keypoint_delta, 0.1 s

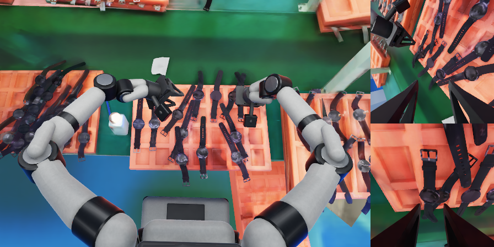R 227 1072 439, -7 98 20, -100 -8 3, 33. L -21 966 403, 74 67 3, -59 68 -44, 45. Camera 1171, 1 95 31, 100 -1 0

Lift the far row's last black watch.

R500532498504500500495499500 L504499498498502500503496504
